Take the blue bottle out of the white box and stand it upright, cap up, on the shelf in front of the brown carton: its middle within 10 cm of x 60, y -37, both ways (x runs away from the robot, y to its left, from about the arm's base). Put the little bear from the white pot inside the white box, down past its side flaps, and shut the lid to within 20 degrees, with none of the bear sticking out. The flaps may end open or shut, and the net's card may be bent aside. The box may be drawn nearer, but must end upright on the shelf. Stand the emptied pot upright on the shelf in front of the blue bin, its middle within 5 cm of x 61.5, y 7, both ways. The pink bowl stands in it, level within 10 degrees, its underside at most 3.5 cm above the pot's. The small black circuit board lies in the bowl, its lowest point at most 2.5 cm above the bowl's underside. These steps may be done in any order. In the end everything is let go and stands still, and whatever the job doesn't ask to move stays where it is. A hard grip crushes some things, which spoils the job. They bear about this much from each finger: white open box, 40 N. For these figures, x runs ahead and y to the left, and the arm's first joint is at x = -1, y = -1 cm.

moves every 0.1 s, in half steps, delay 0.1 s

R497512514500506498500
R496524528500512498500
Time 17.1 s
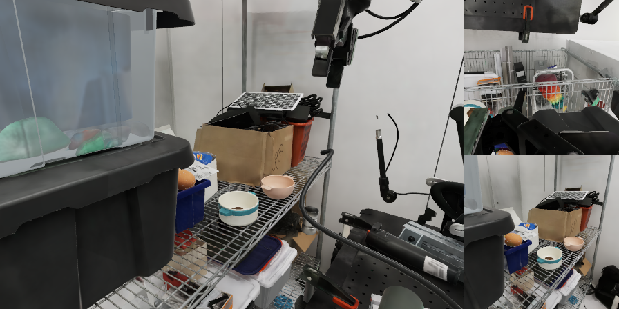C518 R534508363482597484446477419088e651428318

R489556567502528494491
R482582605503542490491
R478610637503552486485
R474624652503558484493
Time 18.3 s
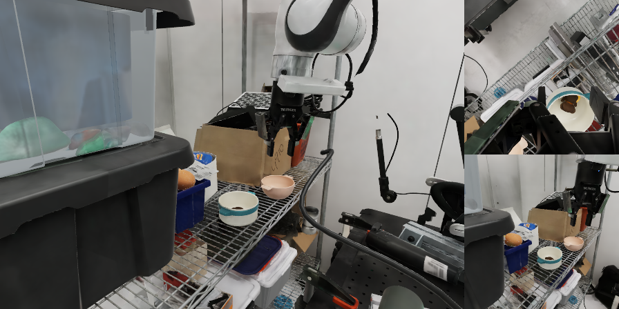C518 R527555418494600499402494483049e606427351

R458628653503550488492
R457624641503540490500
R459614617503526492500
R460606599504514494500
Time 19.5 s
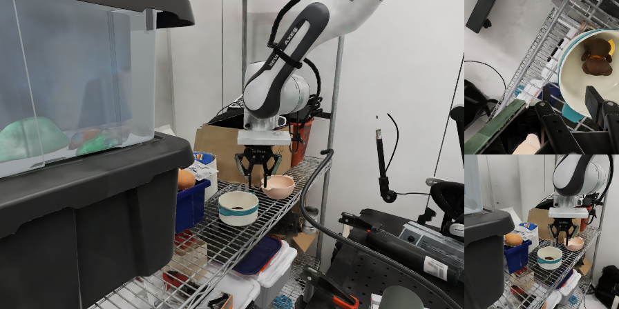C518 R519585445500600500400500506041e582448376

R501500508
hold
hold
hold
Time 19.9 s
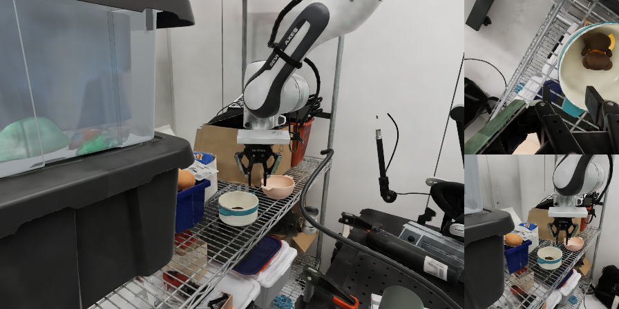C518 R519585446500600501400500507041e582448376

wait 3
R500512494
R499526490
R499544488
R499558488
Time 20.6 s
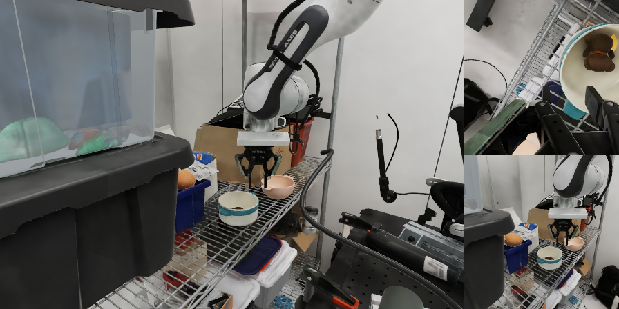C518 R519588445501600500400501507041e581450377

R497564488
R497566490
R495554492
R494542494
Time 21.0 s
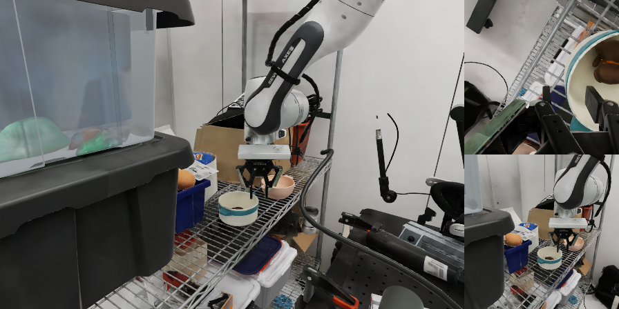C518 R520597444502600500400502507041e579453379

R492524497
R490510499
R490502499
R490498499
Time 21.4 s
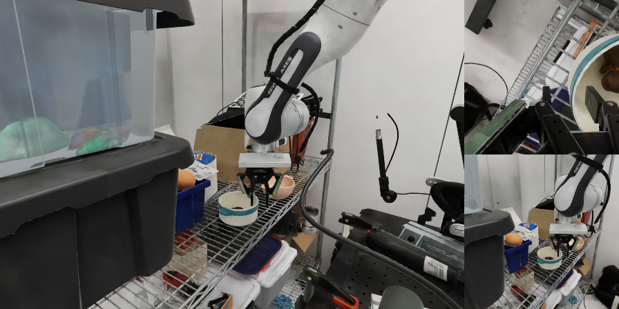C518 R521600444502600500400502507041e578456380

R490498497502502504460
R492500495500502502460
R494500496500502502461
R498500496500500502470
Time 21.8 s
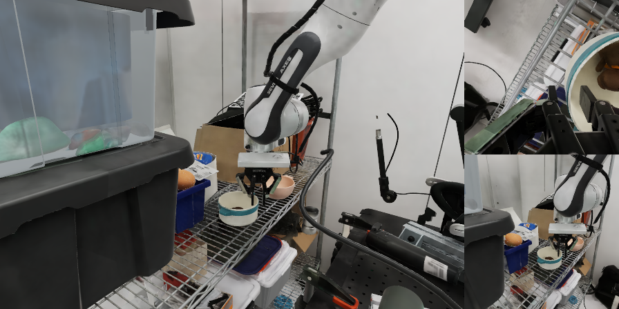C518 R519600444501600501400501507020e577456380

R500500496500500502480
R502502496498500502489
R502502494498500500495
R504502494498500500495
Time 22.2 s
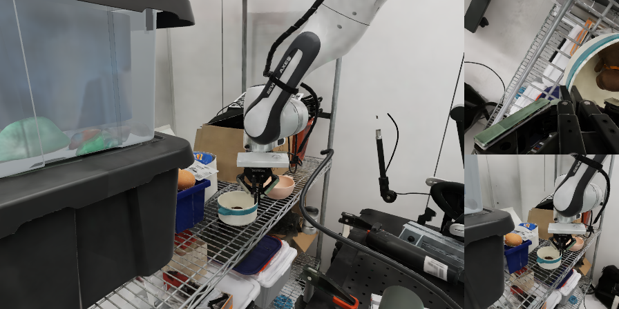C518 R519600444500600501400500508005e577456380

R504502496498500500495
R504502496
R504502496
R504502496
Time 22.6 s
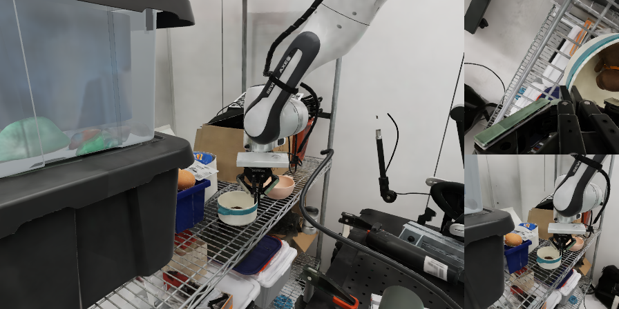C518 R519600444500600501400500508005e577456380

R504502496
R504502496
R504502496
R504502496
R504502496
R504502496
R504502496
R504502496
R504502496
R504486496
R504470496500498500495
R488464477500478500495
R473458460500458500495
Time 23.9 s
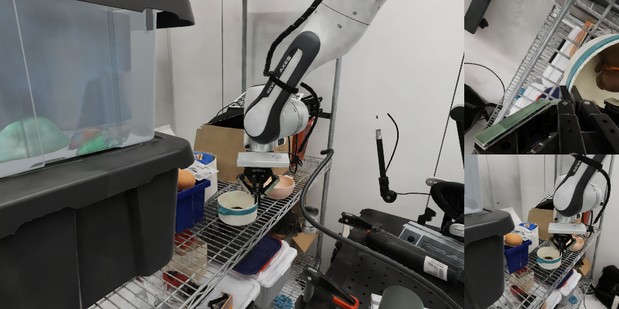C518 R519599443500600501400500506005e577455379

R453462438500436498495
R439466427502420498495
R439470433502420498495
R444474442504424498495
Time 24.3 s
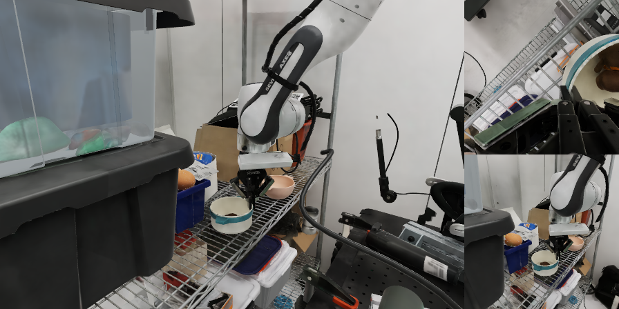C518 R511598432499600499404499471005e577454377

R464486467504448498495
R481496491506468498495
R491504507506482498495
R493512515506490498495
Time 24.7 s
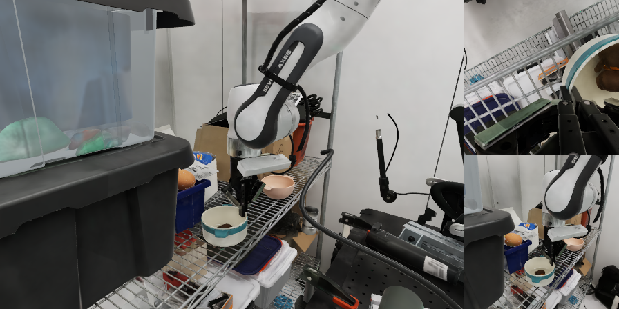C518 R507599426500600498413499451005e576454376

R491508519506494500495
R489504519506496500495
R489504519506496500495
R489504519506496500495
R489504519506496500523
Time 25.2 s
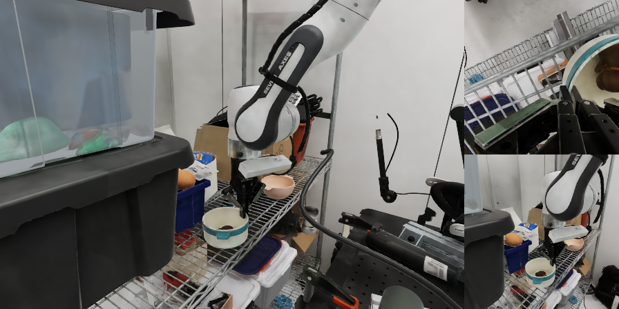C518 R507600426500600498413499450005e576454377

R489504519506496500523
R489504519506498500522
R489500517506500500514
R491494515504502500505
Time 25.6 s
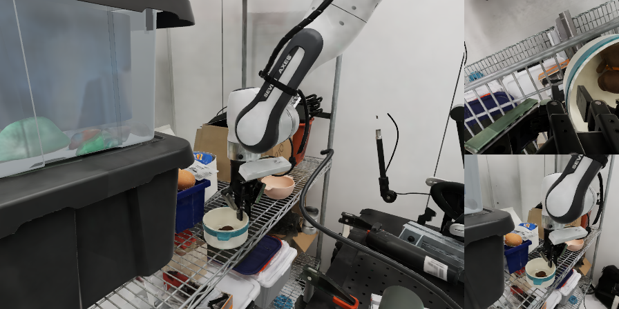C518 R507601427500600500415500448028e575455377

R493492512
R498492506
R500496500
R502498496
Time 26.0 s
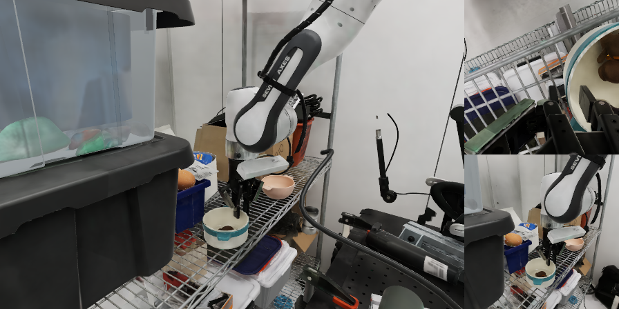C518 R506600429499600501414500449028e575456377

R502498494
R504498494
R504498496
R504498496
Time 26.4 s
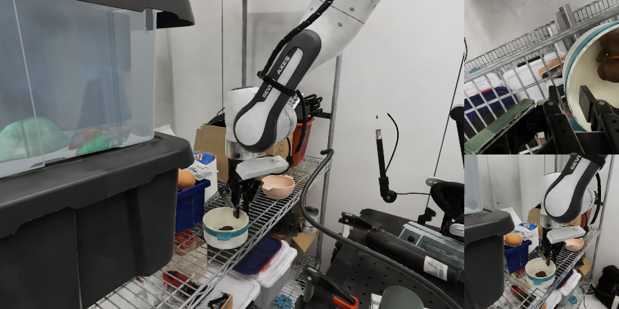C518 R505600428500600501414500449028e575456377

R504498496
R504498496
R504498496
R504498496
R504498498
R502498498
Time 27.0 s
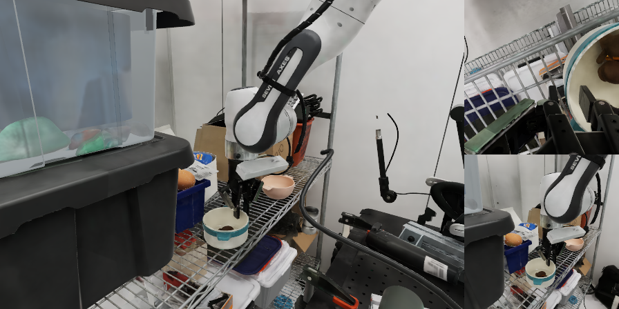C518 R506600428500600501414501449028e575455377

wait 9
R502480498
R502462498
R497428510
R494400520
R487392559
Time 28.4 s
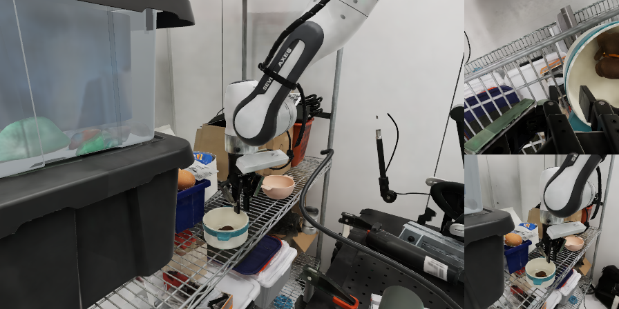C518 R506593429501600501414502449028e577452375

R479394597
R470408628498498504500
R463422648498496506500
R448442651503488512500
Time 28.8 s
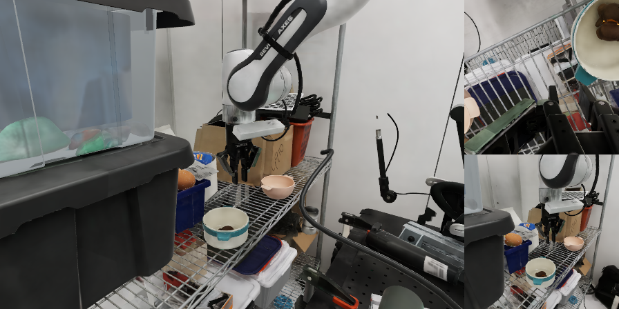C518 R505574444502600503413503450028e581449375

R432458649507482517500
R417480644516472523504
R405494641522464530500
R391506640533454539508
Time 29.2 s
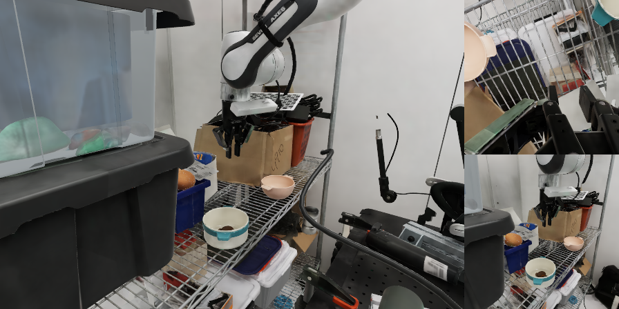C518 R497565464493599512419501442032e581453381

R383516642543448545505
R379520639548444552508
R379522639550442554500
R392520632548446550506
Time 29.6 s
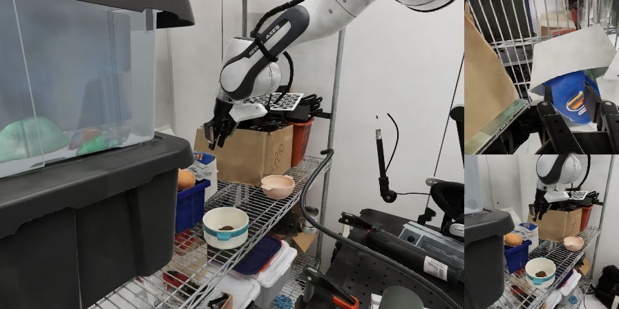C518 R481564482467590528437501422041e580463388

R402516629545450548500
R426510609535464539500
R443506594528476532500
R464504574520488522500
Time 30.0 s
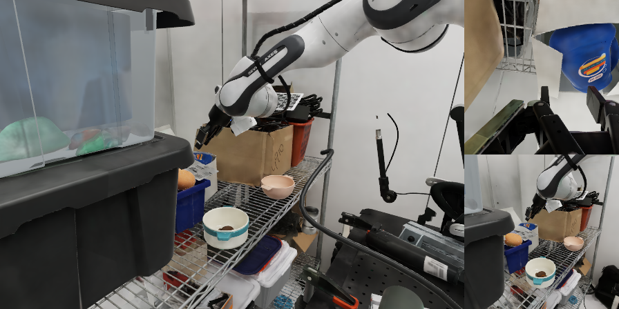C518 R470566493445578532456505411044e582476398

R478500554515494515500
R487500541511498513500
R491498533509498511500
R498500532507500509500
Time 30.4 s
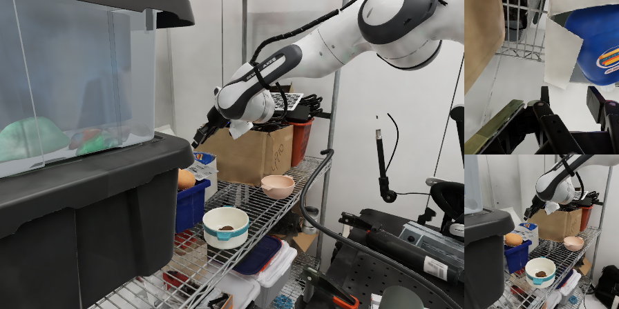C518 R467566496442574533458507410044e583482400

R502502532507500509500
R504506528506500506500
R503508518
R499506510
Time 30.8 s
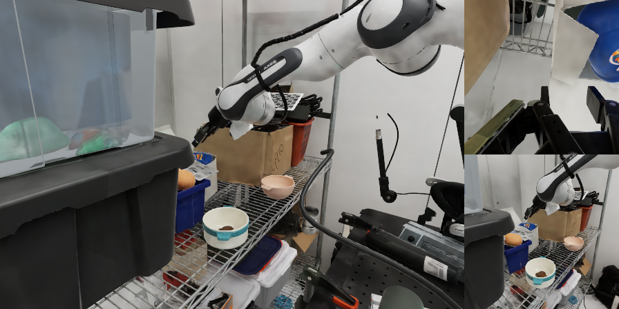C518 R468566500440572535458508410044e583485401

R494500500
R494496496
R496494494
R498496496
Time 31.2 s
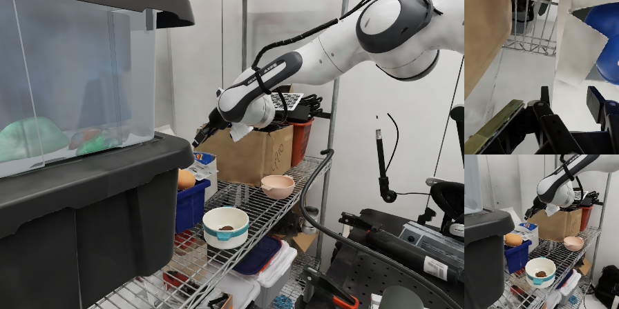C518 R467566500439571535458508410044e583487402

hold
hold
hold
R504500498
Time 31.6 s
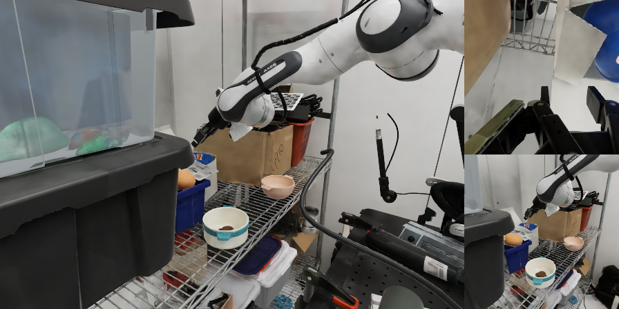C518 R466566500438571535458508410044e583486402

R504500498
R504500498
R504500498
R504500498
R504500498
R504500498
R504500498
R502500498
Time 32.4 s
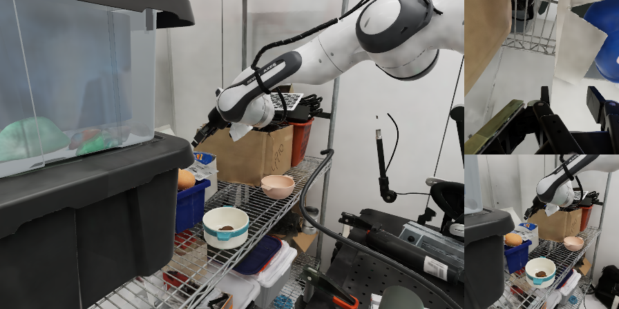C518 R467566500439571535458509410044e583486402

R502502496
R502502496
R502502496
hold
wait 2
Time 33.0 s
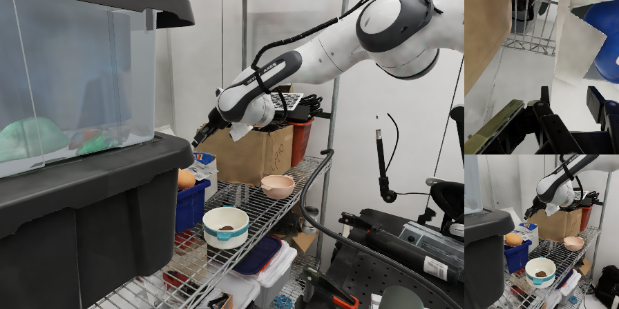C518 R467566500439571535458509410044e583486401

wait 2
R492510499494502494500
R484518501493502485500
R473524508493502485500
R461526513497502490500
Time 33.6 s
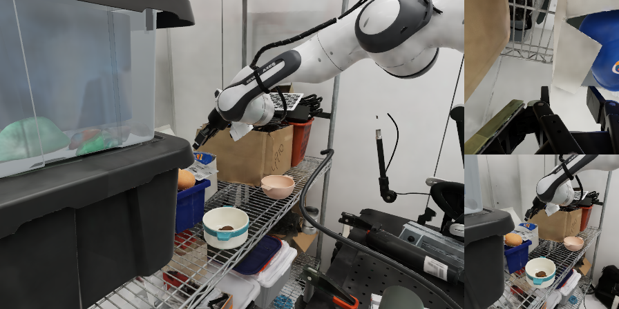C518 R467569499444577532458508409044e581487400

R456532521
R456544527
R462548529
R468544530504502506500
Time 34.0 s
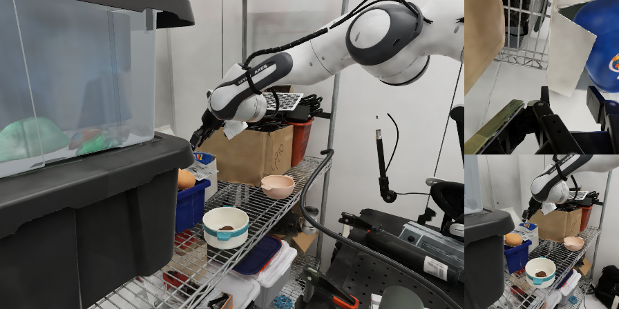C518 R463571499447579531459508409044e577493399

R476532526504502506500
R482520523504502506500
R492510525508500503500
R500504530512500501500
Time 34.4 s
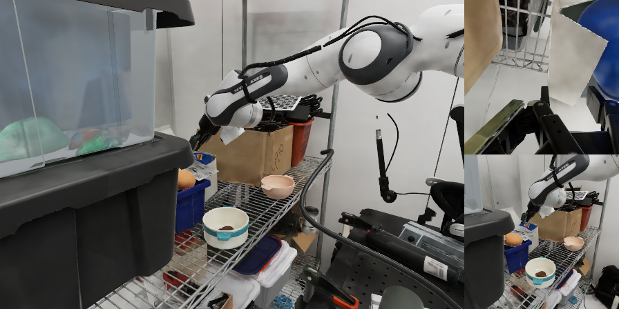C518 R461574501447578531458507410044e575499398

R508496531514500497500
R514490531516500497500
R518488523518500495486
R523486516518498495486
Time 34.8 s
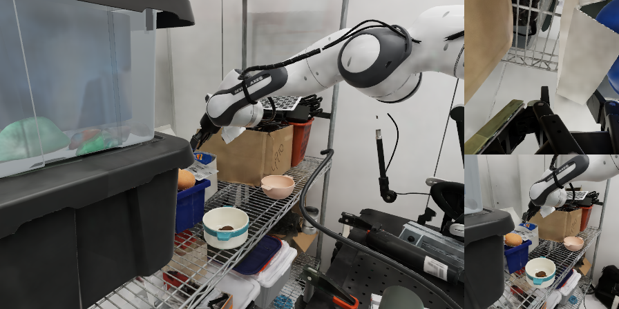C518 R463573504448578535457512410042e575499398

R524496500517498493479
R527508490514500495488
R523516482510500495485
R520522477508498497492
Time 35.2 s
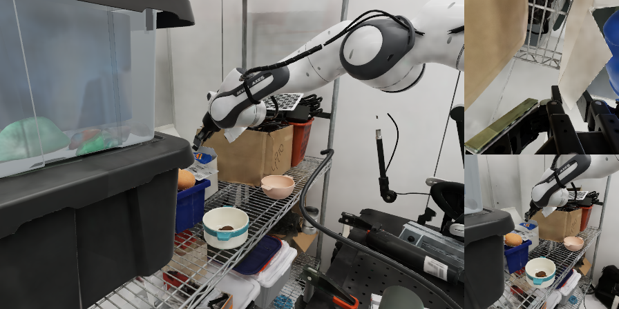C518 R467572505450577540458519411021e575494398

R511516481506498498494
R505510486
R501504490506498500485
R496500494506498500485
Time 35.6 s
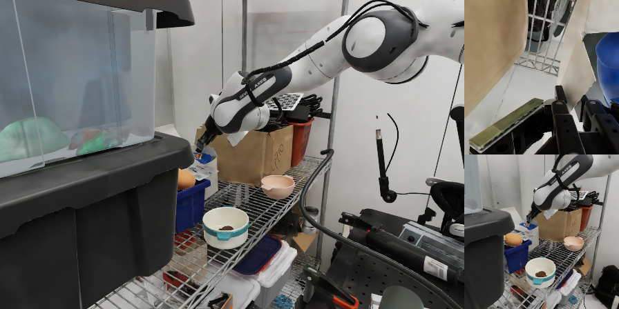C518 R469574503451577541458520412013e576491398

R494500494506498502488
R495506492504498500494
R494506494502498502494
R496506496500500500494
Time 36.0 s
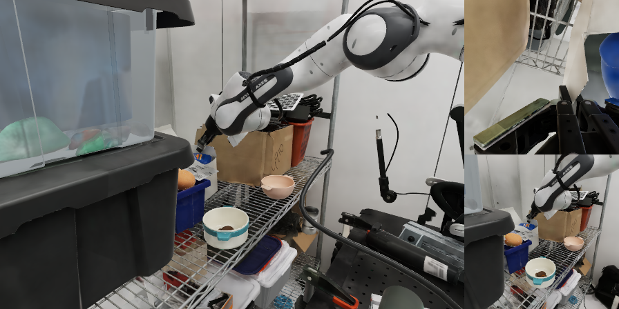C518 R468573503451576542459522412006e576490398

R496506498
R496506498
R498506498
R498506498
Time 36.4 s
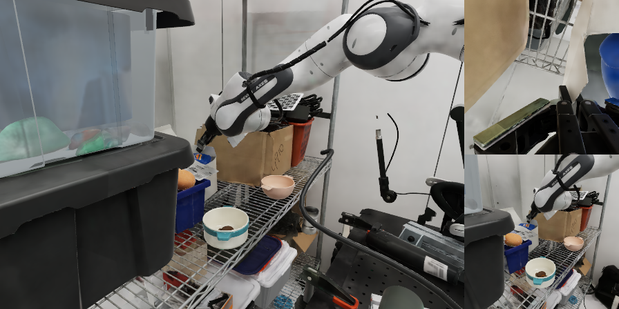C518 R468573503451576542458522412006e576489398

R498506498
R498504498
R498504498
R498504498
R498504498
R498504498
R498504498
R498504498
R504496496
R510486497
R530482504498498500494
R551480514500496500494
R571480513500492500494
R585480511500488500494
R591480491502484500494
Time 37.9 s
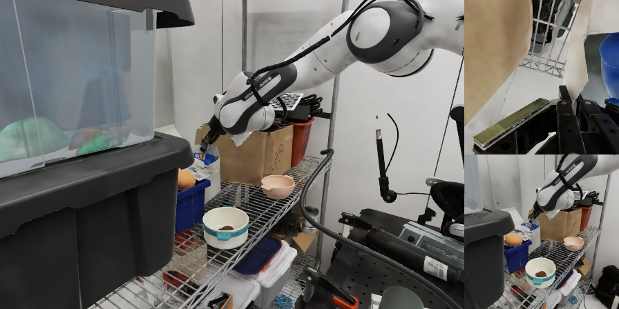C518 R474573504450576541458521412007e580486400

R590480473502482500494
R590480457504478498494
R588480447504478498494
R582482448504478498494
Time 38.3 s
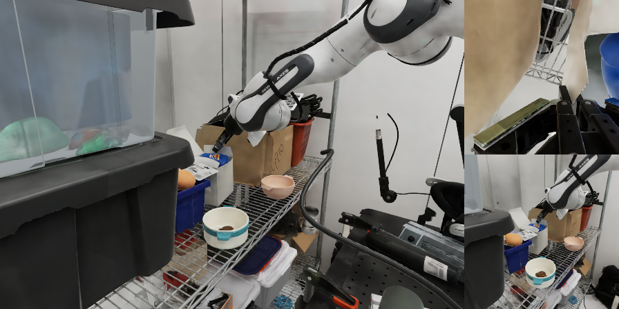C518 R486573501447576538463520409007e590478403

R576486456504480498494
R558492472504484498494
R543500487504486498494
R526500496504490498494
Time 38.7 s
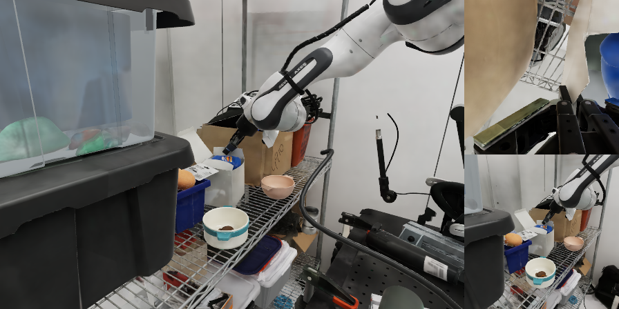C518 R494574496445576535469520407007e598473404

R518498499504492498494
R516500501504492498494
R516500501504494498494
R516500501504494498514
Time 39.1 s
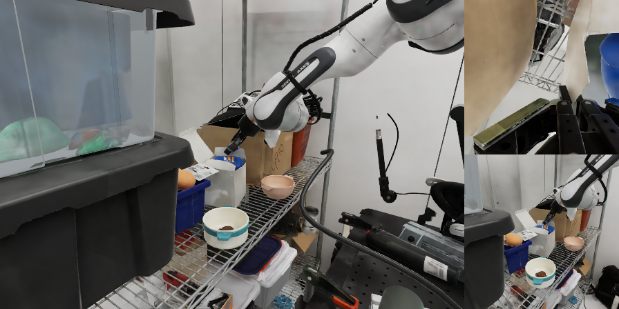C518 R494574496445576534469520407006e599473405

R516498501504494498514
R516498501504494498514
R511490509504496498506
R501478514
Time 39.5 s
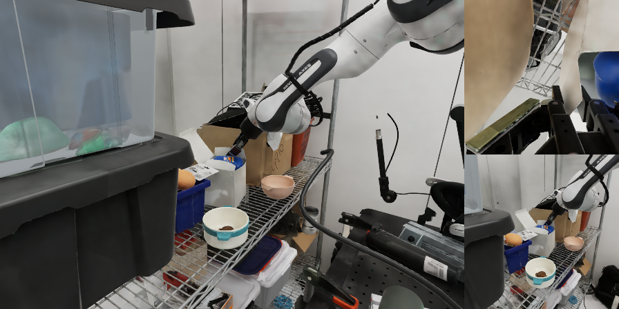C518 R497576495446577533472520406021e600472405

R493476510
R491480507
R494488504
R498498504
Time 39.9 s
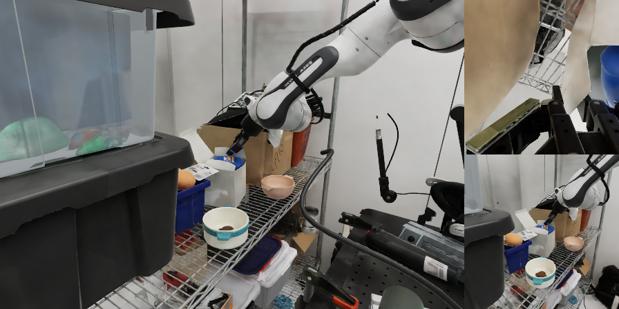C518 R496573496445576534472522406021e601472405

R500504502
R500504502
R500504502
R500504502
R500504502
R500504502
R500504502
R500504502
R500504502
R500504502
R500504502
R498504502
hold
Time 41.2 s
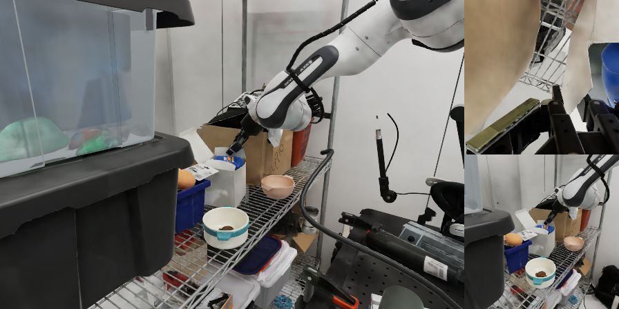C518 R497573496445576534472522406021e601471405

hold
hold
hold
hold
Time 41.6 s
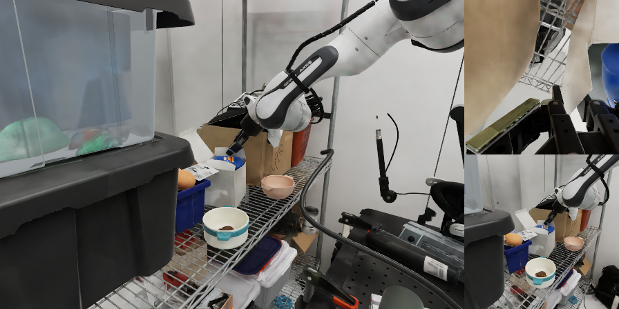C518 R496573496445576534472522407021e600472405

hold
hold
hold
R503494508
R507488517
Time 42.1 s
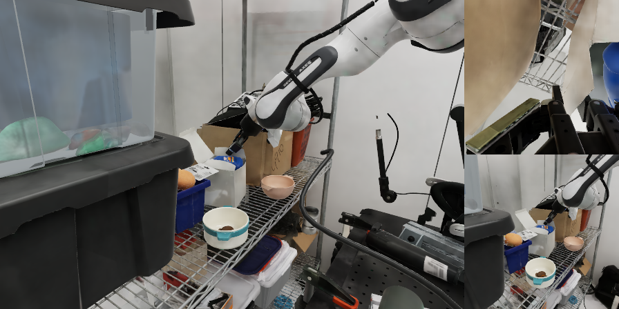C518 R496573496445576534472522407021e600472405

R510482525
R514480531
R514472525
R515464517
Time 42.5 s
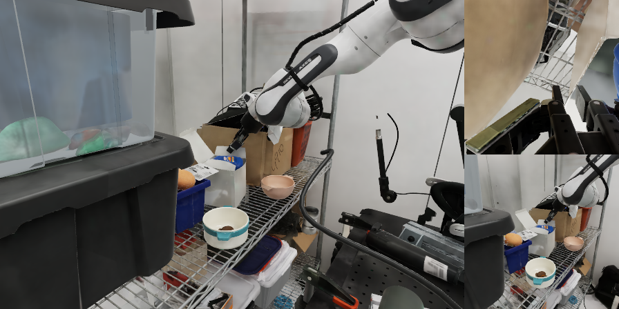C518 R498571500446577535471522407021e601472405

R513448491498498504500
R513434467494496502500
R515440439476496498507
R522450415458494495507
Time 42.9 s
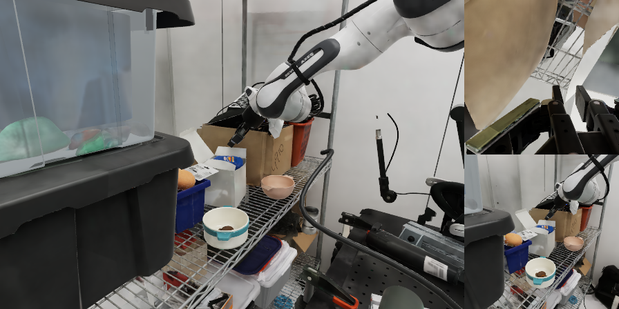C518 R498565501445577533471519406022e604469405

R528468400438494491509
R532482394427494490500
R532490396421496490507
R525492404419498490500
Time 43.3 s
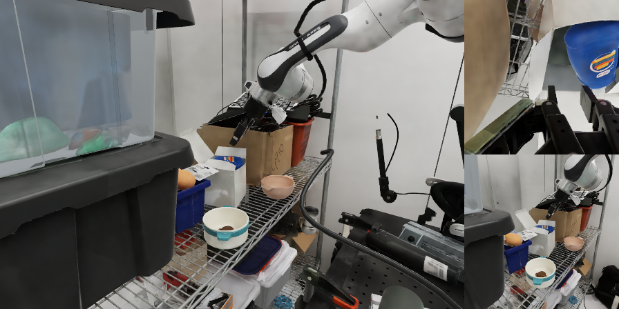C518 R501564486450587501474486405032e608466404

R517494413422500492506
R508498424426502494500
R502502448442504496500
R496504468456504499500
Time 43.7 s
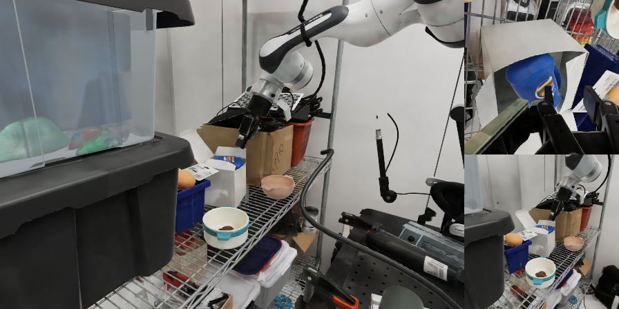C518 R505563472455583468474453416037e608469405

R493502485474504500500
R490498495486504501500
R492494501492506499500
R494492502494506500500
